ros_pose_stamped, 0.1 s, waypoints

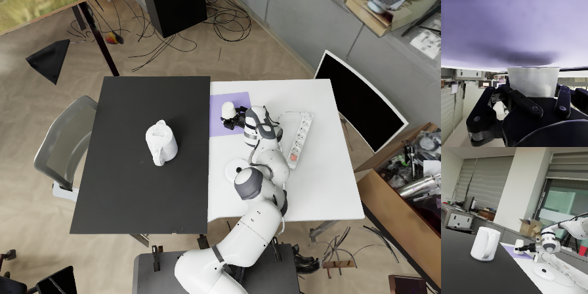R 830 -107 39, 66 64 -40, -70 71 0, 80. Camera -34 -22 1359, 45 -3 -89, -6 -100 0
pose: {position: {x: 0.8298, y: -0.1068, z: 0.0388}, orientation: {x: -0.316, y: 0.774, z: 0.207, w: 0.509}}
gripper: {position: 0.0799}

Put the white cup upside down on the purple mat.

pose: {position: {x: 0.8307, y: -0.1064, z: 0.0400}, orientation: {x: -0.313, y: 0.773, z: 0.211, w: 0.511}}
gripper: {position: 0.0884}
